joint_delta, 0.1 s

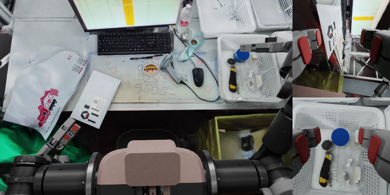R joints -133 -81 -127 59 -142 -60 135, 598 -563 156, 47 0 -88, 0 -100 -1, 94. L joints -77 -90 -11 -91 -93 135 4, 229 378 75, 81 -56 -17, 13 -11 99, 101. Camera 84 12 1121, 26 -1 -97, -2 -100 0

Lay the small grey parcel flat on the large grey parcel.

R500500500500500500500499 L518460497628574440669497
